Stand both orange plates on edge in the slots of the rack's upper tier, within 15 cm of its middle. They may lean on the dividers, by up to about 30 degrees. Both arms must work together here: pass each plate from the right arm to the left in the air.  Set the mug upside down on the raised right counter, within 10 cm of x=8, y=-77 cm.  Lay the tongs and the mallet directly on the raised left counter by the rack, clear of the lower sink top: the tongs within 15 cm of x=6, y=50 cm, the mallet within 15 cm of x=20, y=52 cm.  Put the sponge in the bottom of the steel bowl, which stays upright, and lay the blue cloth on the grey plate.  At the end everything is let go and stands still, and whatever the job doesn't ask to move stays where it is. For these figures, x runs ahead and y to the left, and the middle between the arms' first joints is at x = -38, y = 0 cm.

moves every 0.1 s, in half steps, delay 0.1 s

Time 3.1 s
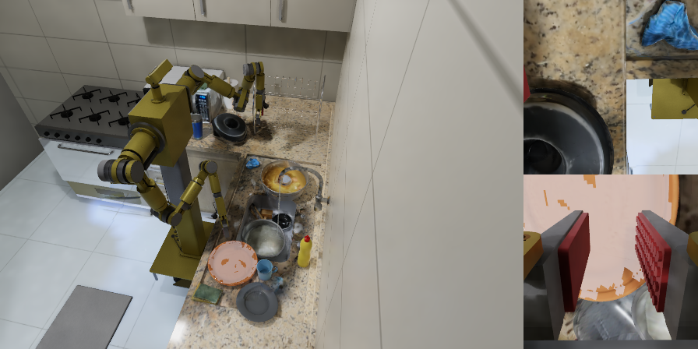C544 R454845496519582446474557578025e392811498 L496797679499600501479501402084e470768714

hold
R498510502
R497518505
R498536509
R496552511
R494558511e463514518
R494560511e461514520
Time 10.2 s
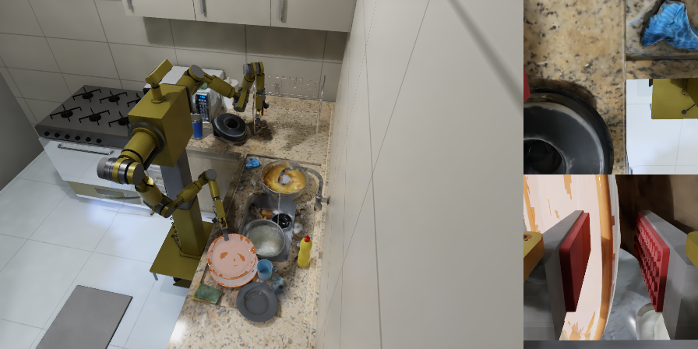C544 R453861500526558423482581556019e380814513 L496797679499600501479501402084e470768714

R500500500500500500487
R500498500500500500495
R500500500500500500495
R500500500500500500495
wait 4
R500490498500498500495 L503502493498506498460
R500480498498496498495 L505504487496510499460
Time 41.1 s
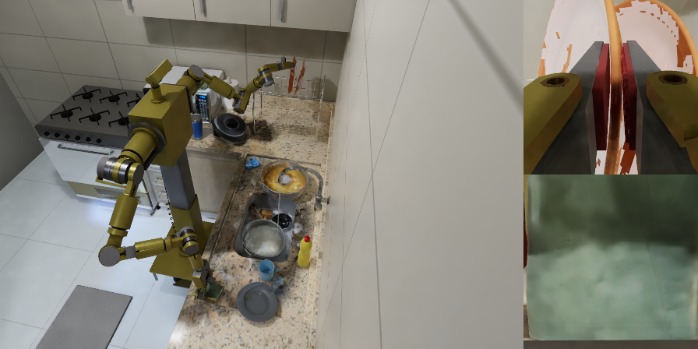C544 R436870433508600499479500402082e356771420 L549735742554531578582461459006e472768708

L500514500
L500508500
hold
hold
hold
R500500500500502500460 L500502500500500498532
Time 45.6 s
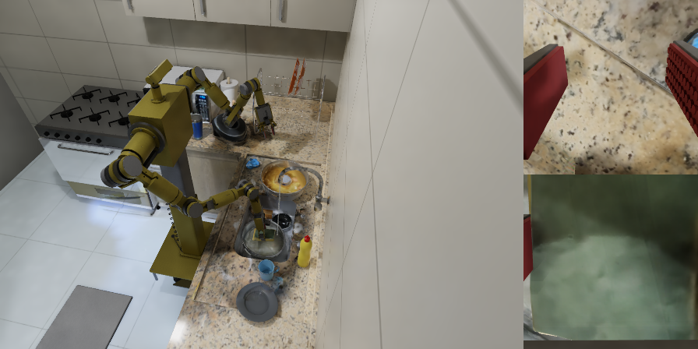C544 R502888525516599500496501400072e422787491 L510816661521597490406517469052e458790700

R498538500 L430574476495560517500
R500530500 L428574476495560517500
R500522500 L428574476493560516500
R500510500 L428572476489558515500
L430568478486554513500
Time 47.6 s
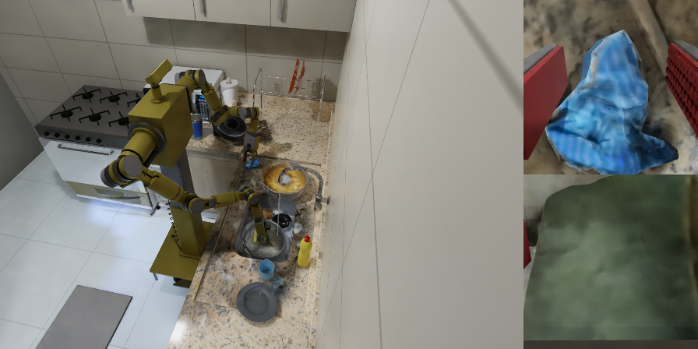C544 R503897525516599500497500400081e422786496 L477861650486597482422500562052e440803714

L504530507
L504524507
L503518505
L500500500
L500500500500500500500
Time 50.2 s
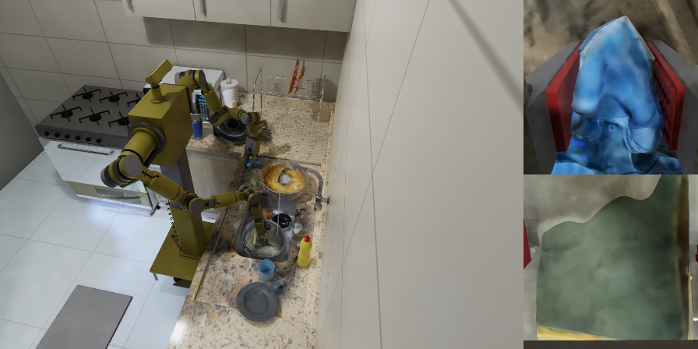C544 R503897525516599500497500400081e422786496 L479867650486597482422501563030e439803715

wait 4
R500490500 L496490503
R500480500 L495480505
R500458502 L490458510
R500442500 L485440515
R500428502502504498500 L495430495504478499490
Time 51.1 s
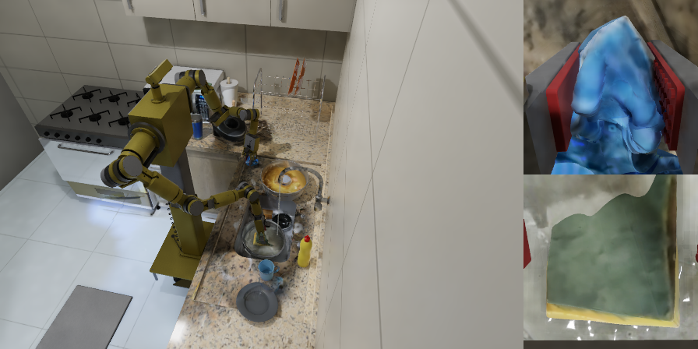C544 R502890526516599499497500400081e422787493 L476861651486597482422500563030e439803714

R497416505504508497500 L503424475506456501490
R485410517509524496500 L514444448506444501490
R475408530517540492500 L524466430506432499490
R465412540523550491500 L523472426504432499490
R460416545527558492500 L522472428504432499490
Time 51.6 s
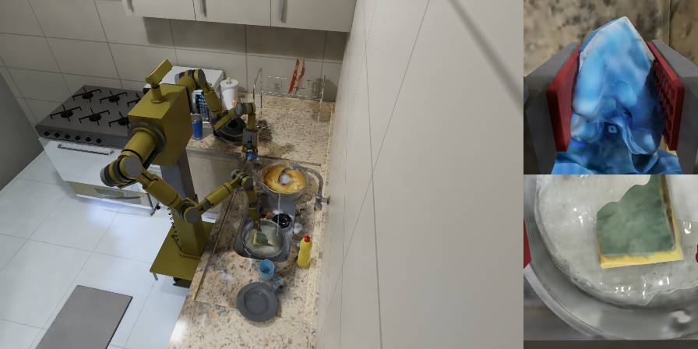C544 R498867531521598504472510404081e417791487 L480847641494598484401497515030e442804699

R458424552532558495500 L518472431502430500490
R456428554533556499500 L515472434500430500490
R457436560538552504500 L509476437502432502490
R458444564542546508500e469524517 L508478439502430502490e503486436
R458456566543542511500e473518508 L504480442500430500490e504484448
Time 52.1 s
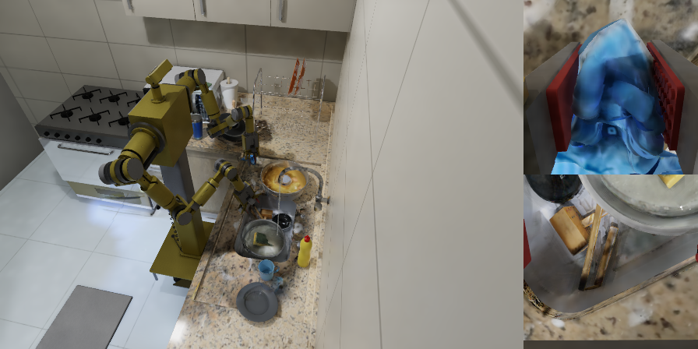C544 R487846545528593522428536441081e406802493 L484840624504599487415496447030e441803675

R460464565542536516500 L504484448502432500490
R463472567543532520500 L498488449502432500490
R464474571546528523500 L494490450502432500490e500480451
R465478568544526526500e474514495 L491494455502432500490e506478462
R468480564540524526500e478514480 L494492460505432497490
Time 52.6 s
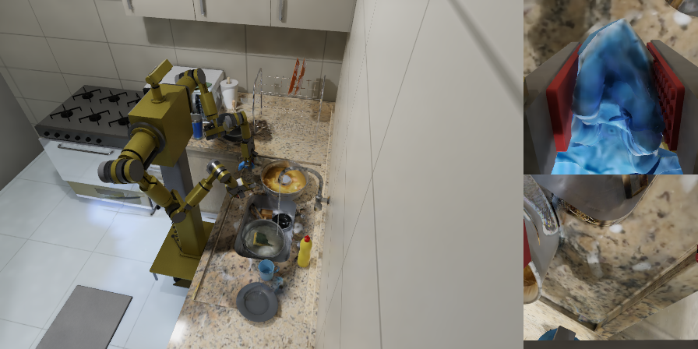C544 R476837564523583552408535485081e397807500 L484837611511599495469498405030e440799660

R471486547531516522500 L490496461505432495490
R478488539526512517500 L488498462503432495490
R485492528517508513500e491504477 L491498465503434493490e543462491
R491496516510506508500e503500456 L493498467504436491490
R496502501 L494496473502450491490
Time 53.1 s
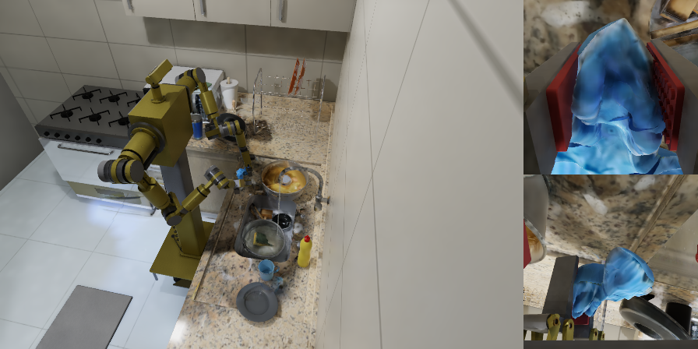C544 R470834576517571569402519505081e392810497 L481836600515599508537502407030e444791652

L496496478502462491490
Re510494471 L497498486503474493490
Re513494465 L500498492501486496490
R501502496 L501498496500492498490
hold
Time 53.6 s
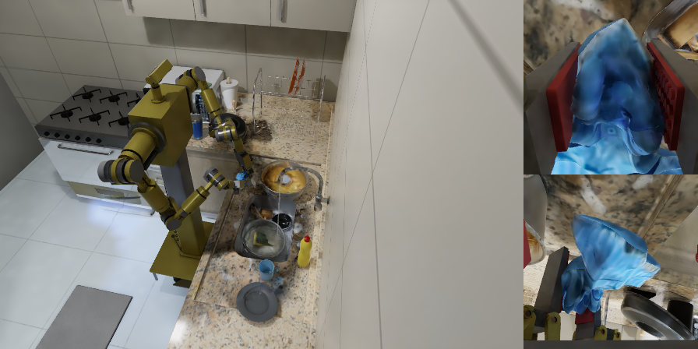C544 R469834576517570569402519506081e393809491 L480836597517597514562500421030e450784650

hold
hold
hold
hold
hold
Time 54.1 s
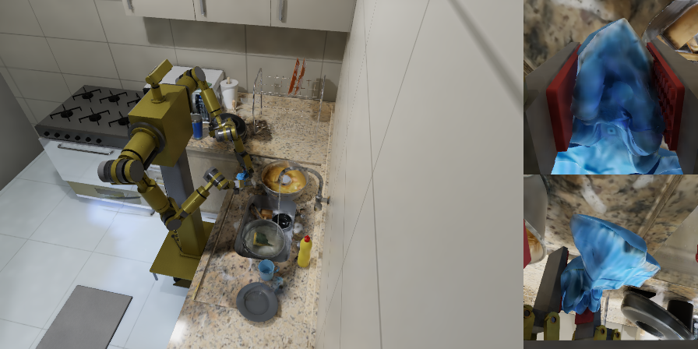C544 R469834576517570569402519505081e393809491 L480836597518597514562500422030e451784650

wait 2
R499494506
R500490512
R503492526
R504494538e522488498
R504512538e518490488
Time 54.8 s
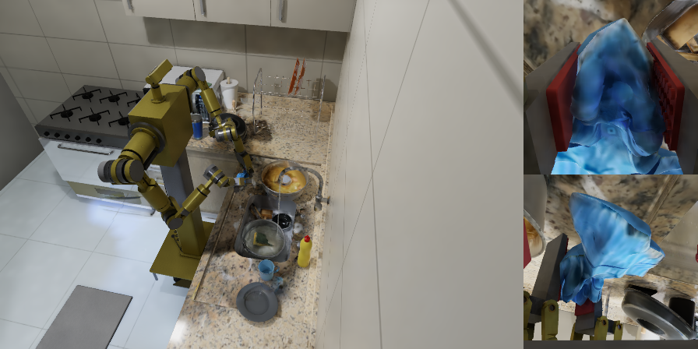C544 R470832580517570569402519506081e395809492 L480836597518597514562500422030e451784650

R506532531
R506534531
R506532531
R503524524e512494491
R501516516e514492481
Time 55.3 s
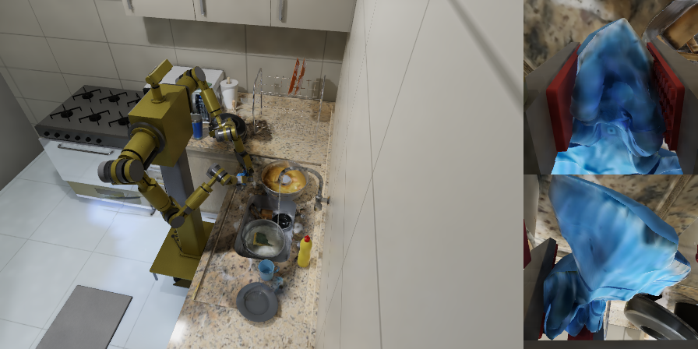C544 R472839589518570569402519506081e397808493 L480836597518597514562500422030e451784650

R501508504
hold
hold
hold
R500502500500500500460
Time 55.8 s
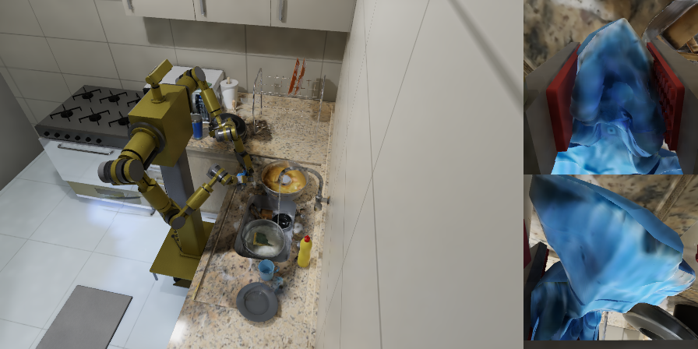C544 R472840590517570569402519506081e398807491 L480836597518597514562500422030e451784650

R500500500500500500460
R500500500500498500460
R500500502500498500460
R500498502500502500460
R498500502500502502460
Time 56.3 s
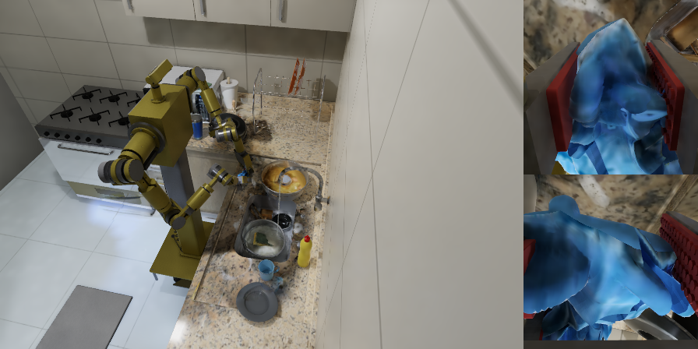C544 R473841589518571569402520505048e398807490 L480836597517597515562501422030e451784650

R498500500500500502460
R498498500500500500460
R498500502500500500460
R498500502500500502460
hold
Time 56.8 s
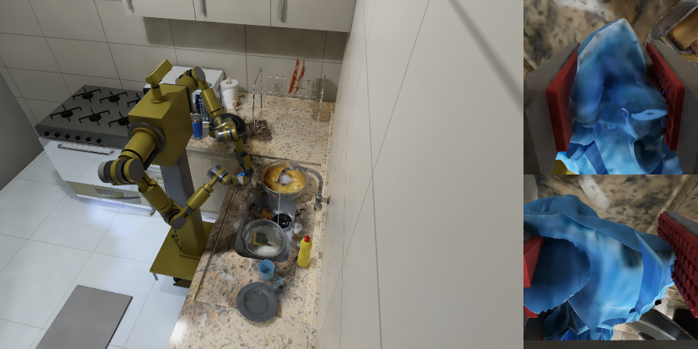C544 R473841589518571568402520505047e398807490 L480837597517597515562502422030e451784650

hold
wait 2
L500500498500500500518
L500500500500500500518
L500498498498500500516
R500500502500500500460 L500500498498500500505
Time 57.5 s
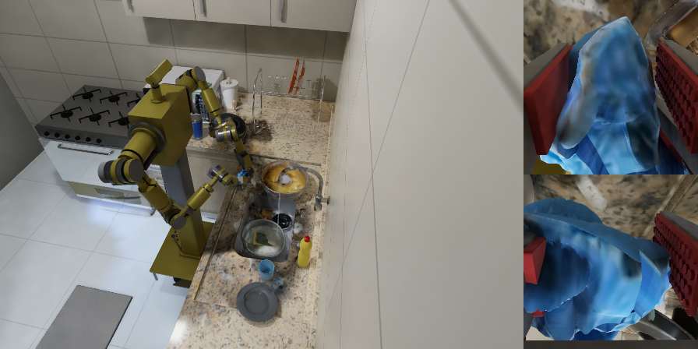C544 R472841589517571568402519505043e399807491 L480836597517597515562501422044e451784650

R500500500500500500460
R500500500500500500460
hold
hold
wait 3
R496494491 L505490503
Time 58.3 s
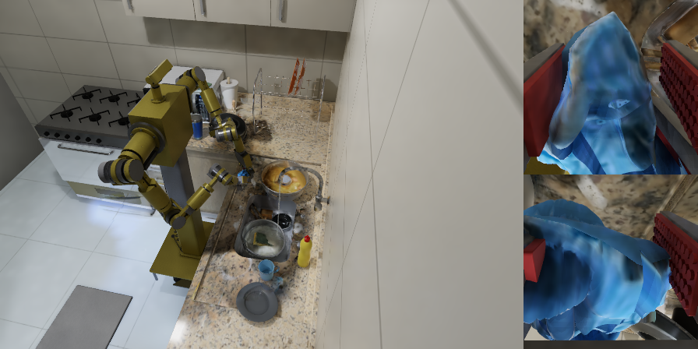C544 R472841589517571568402519505043e399807490 L480836597518597514562501422046e451783650

R494490483 L511480504
R489478466 L524460505
R483470446 L533442510500504500500
R487470419496506503490e492496442 L534458487500532500500
R493470399495512507490e493492438 L532480465500560502500e542456516
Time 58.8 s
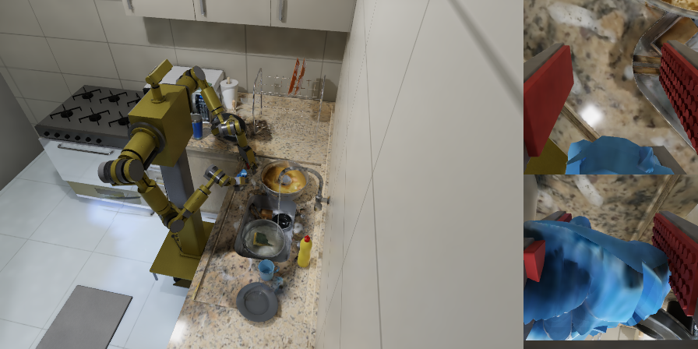C544 R469835581517571569402518505041e397807484 L485827597518598512557500418046e455778650

R509484386492520512460 L522502461502568502500e537466521
R520496381489526517468 L518514459502570500500
R522500381489528517468 L513520456504570497500
R524500381489530515468 L515520456503570495500
R522500379489530515490 L513518456503572495500
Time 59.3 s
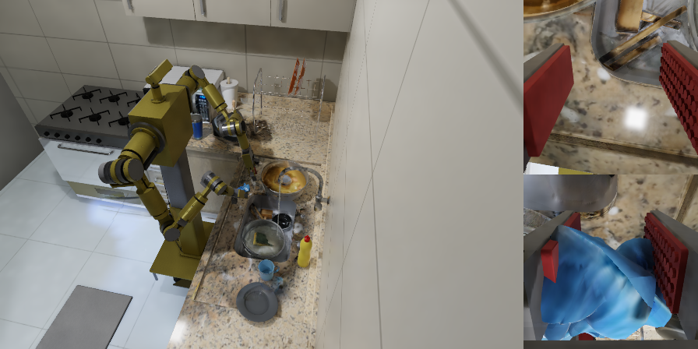C544 R472833550520579558404505526033e397803471 L489829584522598500492502400046e462772653

R520498379489530515490 L513518456505570493500e496506501
R520498379490532512490e499490476 L513520454506570491500e489514494
R520498381490532512490e498490480 L511522455506570491500
R518498382490534512490 L511528455506570489500
R516498378490534510490 L515534456505570485500e482528500
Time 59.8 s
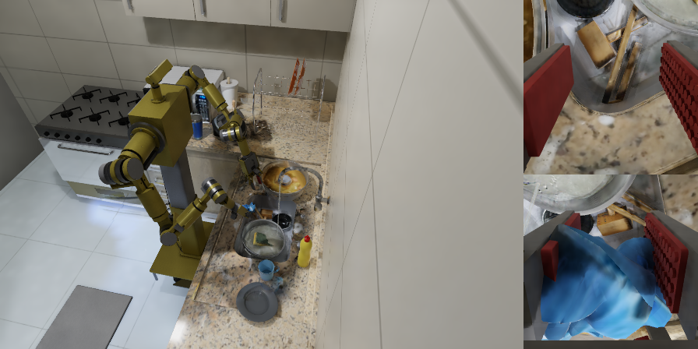C544 R477832517525587543416497554033e397799462 L493834571525596487429510430046e462772654

R514498379489534508490 L508574468504548489500e465554499
R514498379489534508490 L500612482503528495500
R512498379491534508490 L497620496502514502500
R512496379491536506490e501488485 L501614506e455552501
R510496380491536506490e502490489 L504602511501500504500e455548499
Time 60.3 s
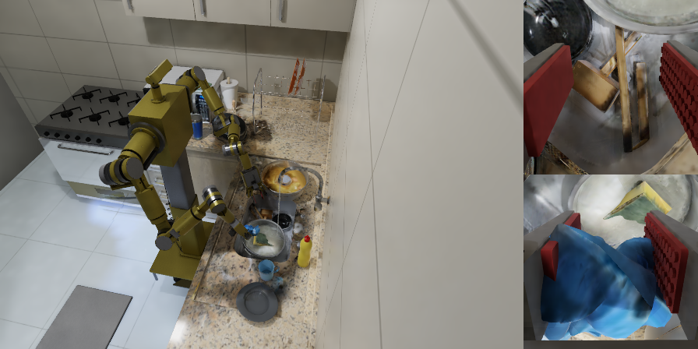C544 R481832484529592526438497579033e396795454 L496858565527595481411517458046e455782655

R508496380491536506490 L505594513497500507500
R506494378491536504490 L507580513497500507500
R506494378492536502490 L510574516499500506500
R506506380491536504490 L507552513e476516493
R506516380489536506490 L504532509501500504500e475514489
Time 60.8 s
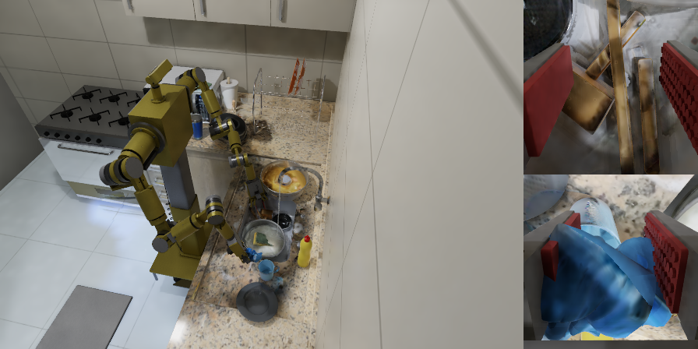C544 R483831451530595508470502595033e395791449 L498880568522595479410512458046e449789656

R506540391486532509490e514488497 L498516502
R508562398482530514490e522490506 L500502500
R510580422484526520490
R511590436482520522490
R509578455487514517490
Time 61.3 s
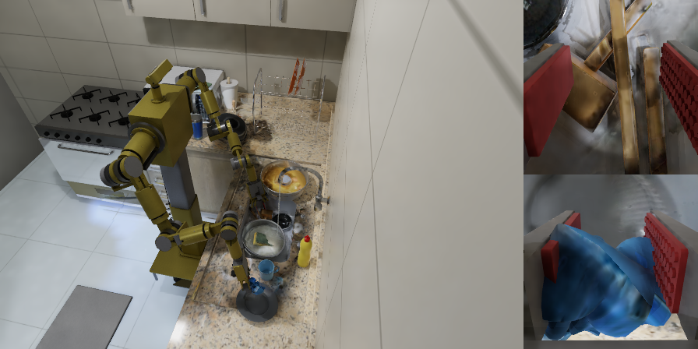C544 R486847423517597486497515599033e400787448 L498884569520596480410510458046e446791655

R505564466490512512490
R505548483493506506490 Le489508498
R501538496 Le489508496
R498530500
R498524500
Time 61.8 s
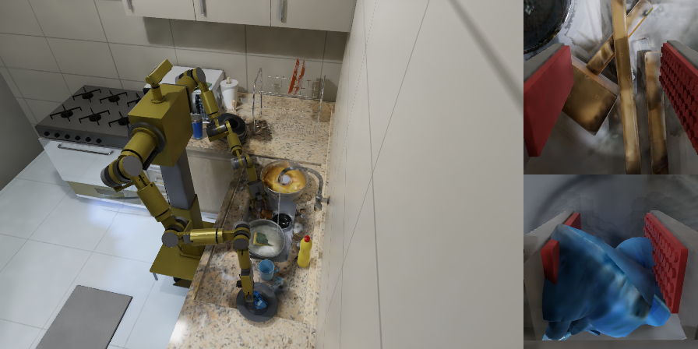C544 R488861417510597478503521598033e406785451 L498884569520596479410510458046e446792654

R500512498
hold
hold
hold
hold
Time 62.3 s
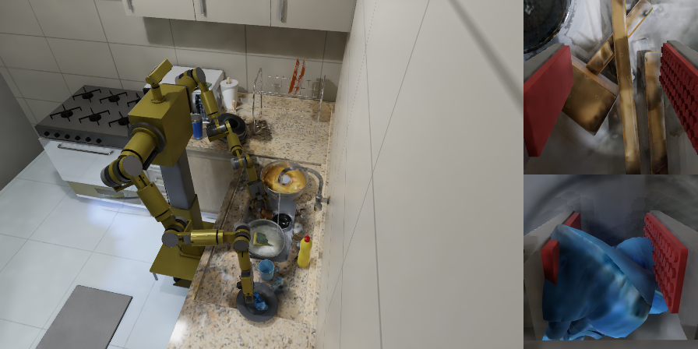C544 R488863417510597479503521598033e405785452 L498884569520596479410510458046e445792654

hold
hold
hold
R500500500500500500526 L500508498498500500480
R500500500500500500526 L500518500496500501480
R500500500500500500524 L498534502494500501488
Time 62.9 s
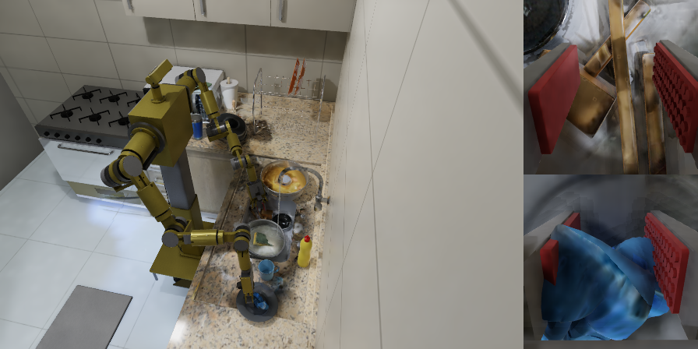C544 R488863417510597479503521598042e405785452 L498884568520595478410509458031e445792654

R500500502500500500507 L498546500490502502500
L498548502492500502500
L500544500494500501500
L502536498
L504526497
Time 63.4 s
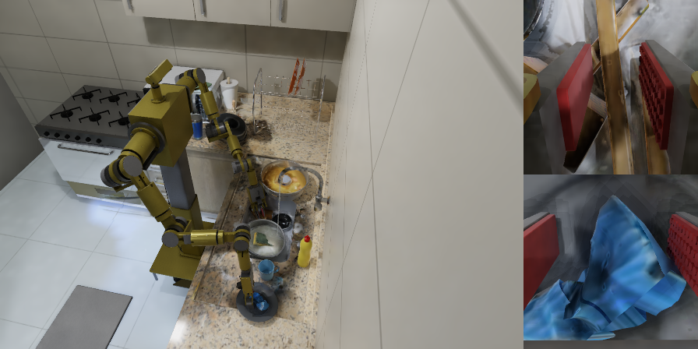C544 R488863417510597478503521598057e405785452 L498896568519594472409506458025e444794656

L503520493
L503520495
L503518495
L503514495
L504506497
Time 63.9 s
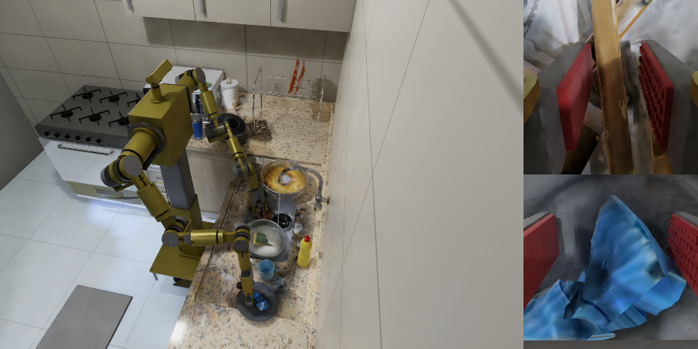C544 R488863417510597478503521598057e405785452 L499902567518594472409505458025e444792652

hold
hold
hold
hold
L500500500498500500475
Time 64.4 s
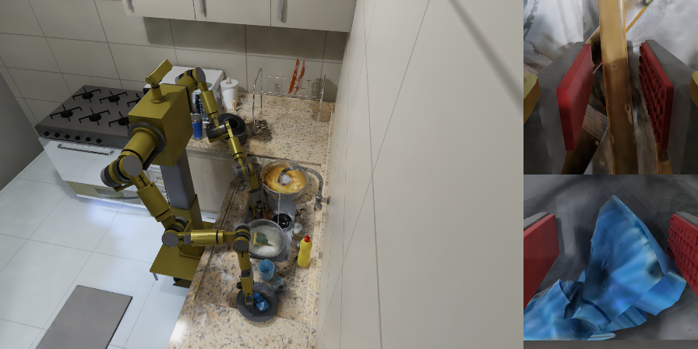C544 R488863417510597478503521598057e405785452 L499902567519594472409505458025e445790651

L500500500498500500475
L498502502500500500486
L500500500500500500493
L500500500500500500493
L500500500500500500493
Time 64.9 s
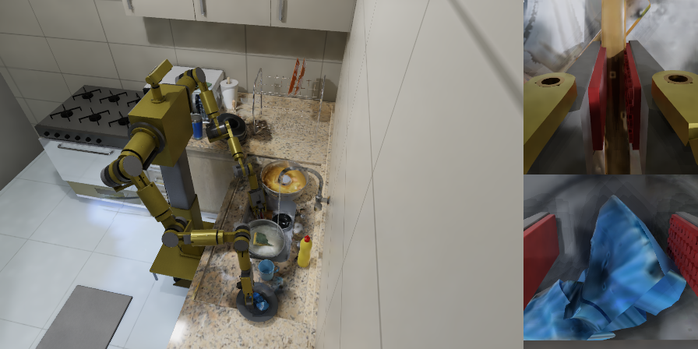C544 R488863417510597478503521598057e405785452 L499902565519594471409505458008e445790651

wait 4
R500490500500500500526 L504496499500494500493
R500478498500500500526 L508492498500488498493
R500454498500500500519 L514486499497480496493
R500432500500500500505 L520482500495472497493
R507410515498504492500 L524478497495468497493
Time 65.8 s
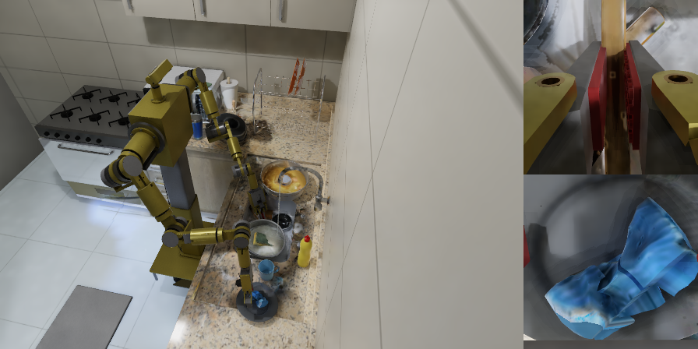C544 R487857418509597478503521598082e405785452 L502899565524593472416505447008e444791652

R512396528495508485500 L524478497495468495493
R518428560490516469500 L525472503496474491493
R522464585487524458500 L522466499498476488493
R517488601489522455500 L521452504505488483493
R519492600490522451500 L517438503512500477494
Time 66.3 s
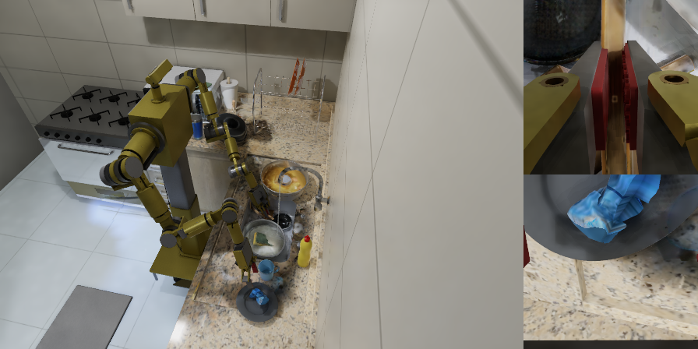C544 R491837431530590467525526593082e399795458 L509891566538590478433511427006e442793652

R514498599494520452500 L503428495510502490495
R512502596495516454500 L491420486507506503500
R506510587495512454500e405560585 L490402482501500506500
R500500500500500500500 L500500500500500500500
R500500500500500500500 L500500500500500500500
